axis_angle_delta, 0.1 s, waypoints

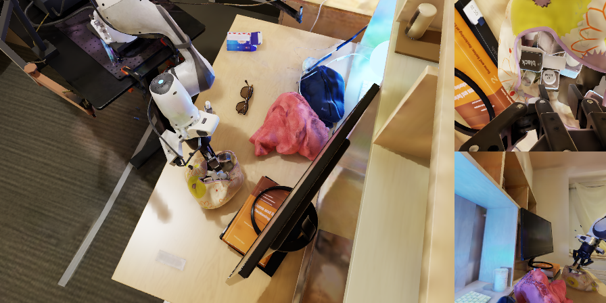R 725 -212 120, 46 5 -89, -83 38 -41, 27. Camera 1074 -530 1138, -31 33 -89, 74 67 -1

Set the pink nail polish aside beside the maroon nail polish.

position: 0.4 0.2 -0.2; rotation: -0.60 -0.03 0.80 1.2; gripper: 2.8
